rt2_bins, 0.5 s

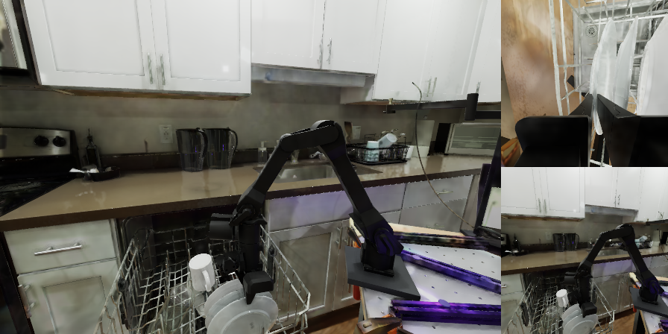R 297 136 -142, -9 28 -96, 62 -74 -28, 3. Camera 137 533 301, 36 -91 -22, -93 -36 0

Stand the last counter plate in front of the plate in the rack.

0 129 128 128 128 128 127 210
